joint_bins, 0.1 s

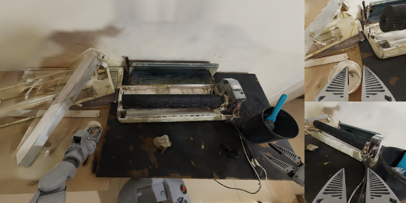R joints -129 -58 46 -83 48 3 45, 283 -589 164, 82 27 -50, 37 -92 12, 63. L joints 48 21 10 -86 -1 53 -23, 597 250 77, 73 -18 -66, -34 -93 -12, 41. Base. Camera 325 8 798, 47 -14 -87, -23 -97 4

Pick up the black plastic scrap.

142 112 106 149 128 134 145 137 128 128 128 128 128 128 128 90 128 128 128
